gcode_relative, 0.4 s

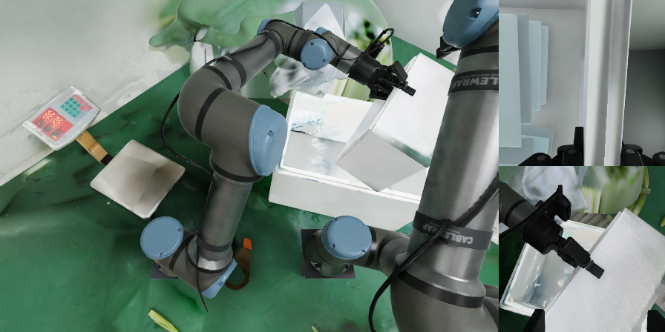R 286 -425 826, 47 -1 -88, 1 -100 1, 88. L 368 -443 624, -56 -82 -15, -10 -11 99, 24. Camera -194 17 1204, 49 -1 -87, 0 -100 0

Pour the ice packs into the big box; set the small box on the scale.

T2 G91 G1 X10.7 Y-17.6 Z-4.7 A-5.7 B3.7 C2.2 S0.3
